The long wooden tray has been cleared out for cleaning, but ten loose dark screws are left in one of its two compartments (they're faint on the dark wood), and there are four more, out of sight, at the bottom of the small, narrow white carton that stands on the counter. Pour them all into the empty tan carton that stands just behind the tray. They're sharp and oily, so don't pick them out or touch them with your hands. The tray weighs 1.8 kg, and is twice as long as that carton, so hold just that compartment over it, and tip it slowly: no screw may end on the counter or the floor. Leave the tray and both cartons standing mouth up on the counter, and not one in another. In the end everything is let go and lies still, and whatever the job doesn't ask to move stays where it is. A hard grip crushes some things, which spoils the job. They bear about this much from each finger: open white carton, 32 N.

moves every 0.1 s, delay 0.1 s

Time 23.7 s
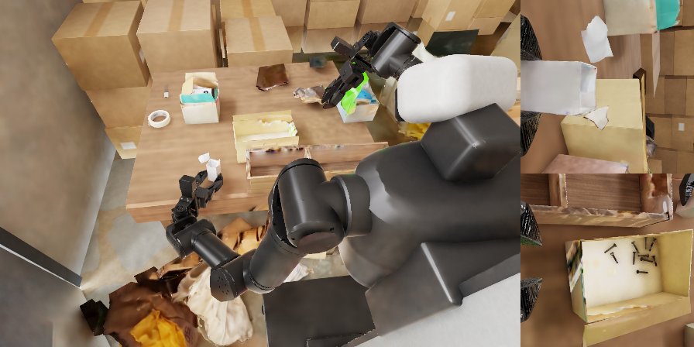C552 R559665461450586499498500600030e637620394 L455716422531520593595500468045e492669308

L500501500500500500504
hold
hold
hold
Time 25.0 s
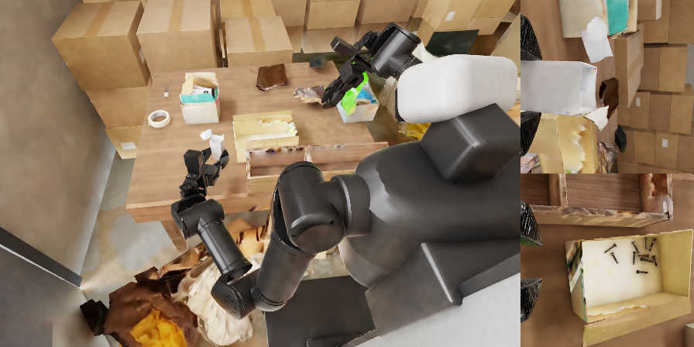C552 R559665461450586499498500600030e637620394 L463688430522516596598496478045e499671298

L550462538508491485500e530508512
L552465541509490482500e532507516
L556477541508491478500
L556480542508491474500
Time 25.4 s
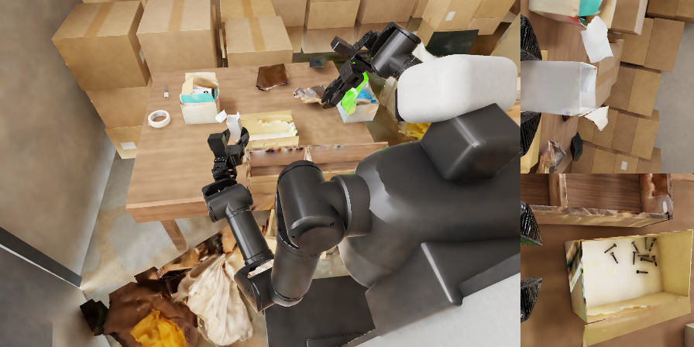C552 R559665461450586499498500600030e637620394 L481676445509504599597477492045e511674302

L551486540508492471500e512501517
L548494536507494471500e501500517
L542502531506495471500
L539502528506496470500
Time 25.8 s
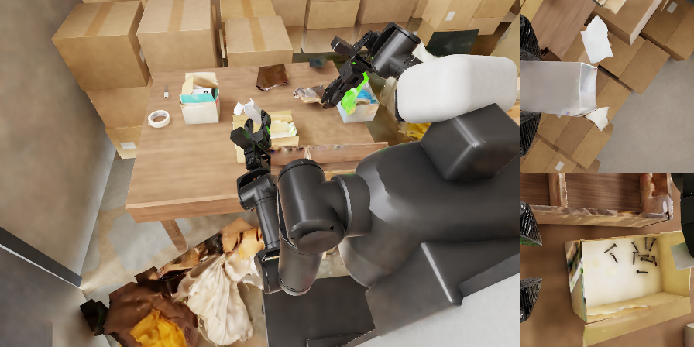C552 R559665461450586499498500600030e637620394 L499672460495493600580440500045e518675310

L532503524505496470500e502499523
L529503522505497471500e499498523
L523503517504499476500
L518502514504500479500
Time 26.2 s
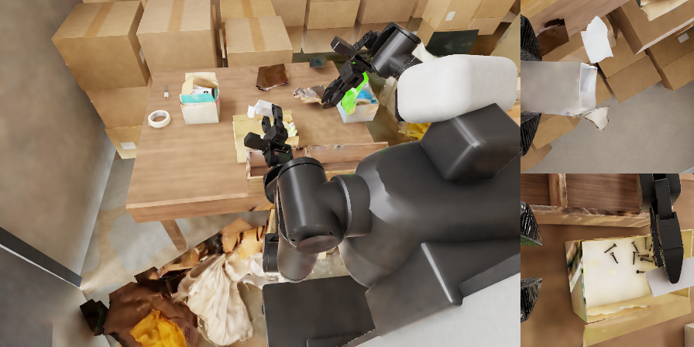C552 R559665461450586499498500600030e637620394 L510674469486490599548413498045e520674318

L507498507503499488500
L503497503501499497500
L499497500
L498496500
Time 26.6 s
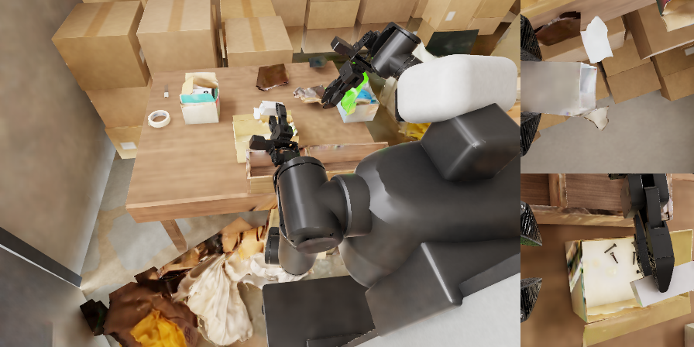C552 R559665461450586499498500600030e637620394 L514675472484491598536407497045e522674322

L498496501
L498497501
L498497500
hold
